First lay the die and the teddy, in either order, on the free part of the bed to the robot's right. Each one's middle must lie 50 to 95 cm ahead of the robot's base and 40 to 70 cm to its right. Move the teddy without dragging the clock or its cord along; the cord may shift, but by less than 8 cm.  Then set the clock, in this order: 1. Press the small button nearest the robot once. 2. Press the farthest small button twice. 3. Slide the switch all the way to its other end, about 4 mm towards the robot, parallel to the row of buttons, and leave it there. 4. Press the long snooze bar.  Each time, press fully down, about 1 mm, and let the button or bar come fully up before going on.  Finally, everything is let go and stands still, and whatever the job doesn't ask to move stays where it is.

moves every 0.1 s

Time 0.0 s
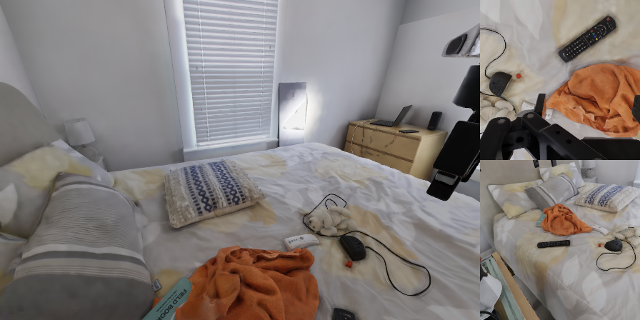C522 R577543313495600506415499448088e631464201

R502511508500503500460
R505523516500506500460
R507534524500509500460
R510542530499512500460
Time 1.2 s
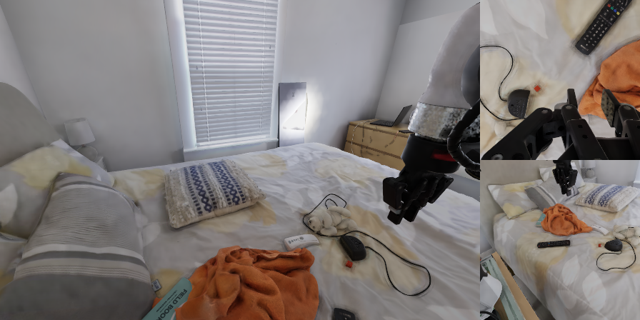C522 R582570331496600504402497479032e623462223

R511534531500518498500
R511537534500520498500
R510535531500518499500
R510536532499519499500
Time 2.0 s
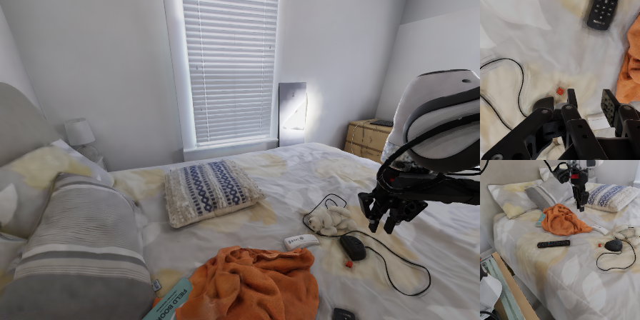C522 R586591346498600502401498515032e617466245

R510534530499518499500
R510536531499518499500
R509539531499519499500
R508539531500518499500
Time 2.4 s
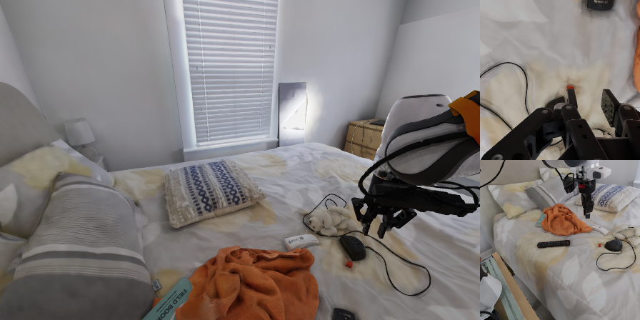C522 R589601353499600501405498532032e615471256

R508542530500518499500
R508543529499518499500
R507545529499518499500
R505534524500513500500
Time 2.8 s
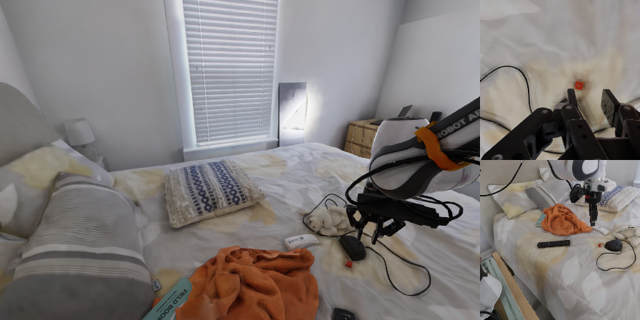C522 R592613360500600500412500547032e613478266

R504535523500512500500
R503537522500512500500
R504541523500513500500
R503534519500511500500
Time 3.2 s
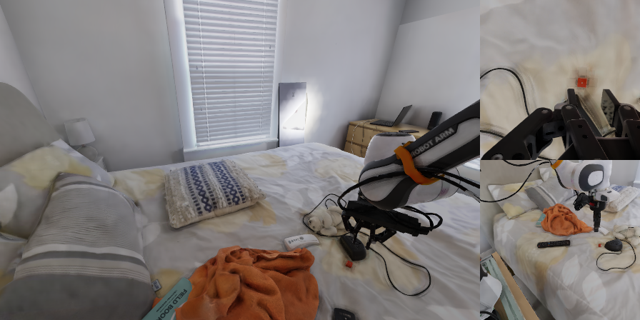C522 R593624365500600500417500556032e611485274

R503534518500508501500
R502531517500506501500
R502528516500504501500
R502525514500504500500
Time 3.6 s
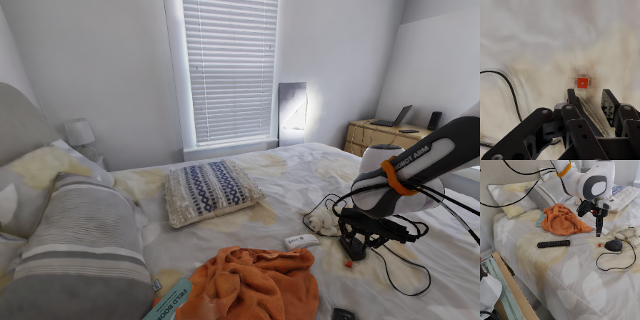C522 R594632368500600499420501559032e610491279

R502521512500503500500
R502517510
R502514509
R502512508
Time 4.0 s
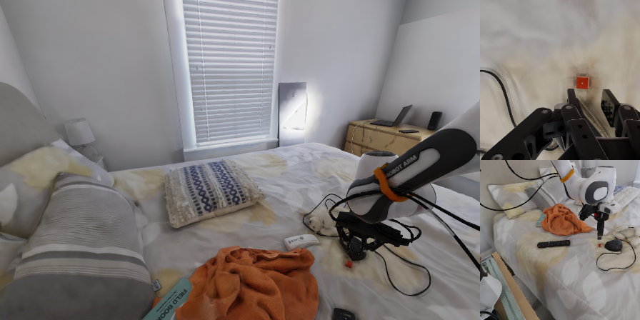C522 R594637370501600499420501560032e609495283

R502511507
R502511506
R502512506
R502510505
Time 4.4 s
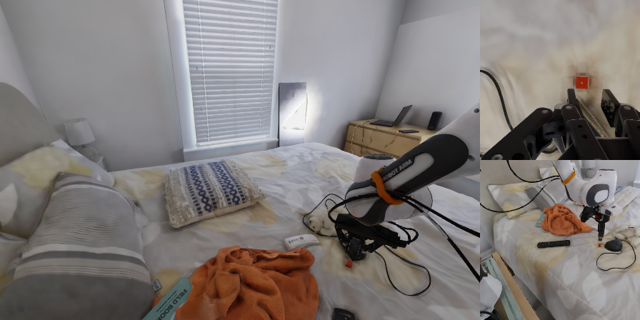C522 R594640371501600499420501560032e609497284

R502507504
R501505503
R501502502
R501502502
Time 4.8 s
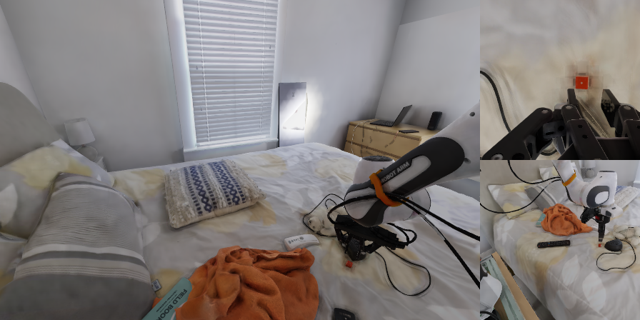C522 R594641372501600499421501561032e609499285

R501501501
hold
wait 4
R500510500
R499517500
